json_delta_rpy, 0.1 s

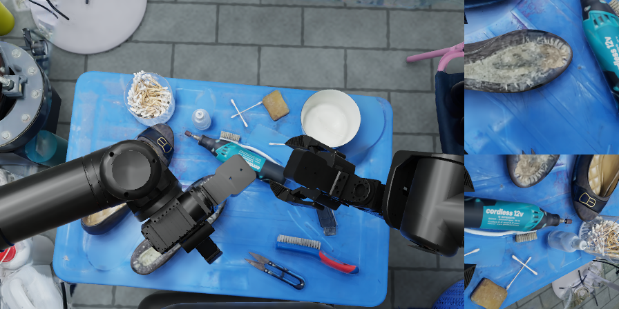R 321 -105 97, 38 51 -77, 88 -45 13, 67. L 223 65 107, 0 0 -100, -82 -58 0, 94. Camera 171 -3 1089, 17 -1 -98, -7 -100 0

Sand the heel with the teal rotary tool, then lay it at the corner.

{"right": {"position": {"x": -2.3, "y": 7.8, "z": -7.5}, "rotation": {"roll": 2.2, "pitch": -1.8, "yaw": 0.0}, "grip": 0.70}}
